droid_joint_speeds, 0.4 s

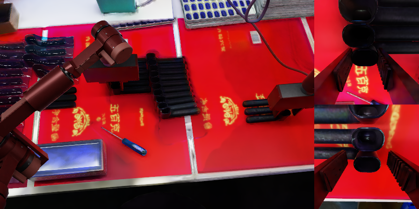R joints 131 -52 -105 -95 49 124 18, 424 -430 46, -1 0 -100, 0 -100 0, 56. L joints 26 94 -27 -63 -52 101 -54, 562 111 48, 1 0 -100, -3 -100 0, 32. Camera 73 14 949, 42 -4 -91, -8 -100 0

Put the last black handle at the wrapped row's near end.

[0.19, 0.07, -0.11, -0.04, 0.19, 0.10, 0.09, 0.39, -0.03, 0.00, -0.03, -0.03, -0.01, 0.06, -0.02, 0.78]
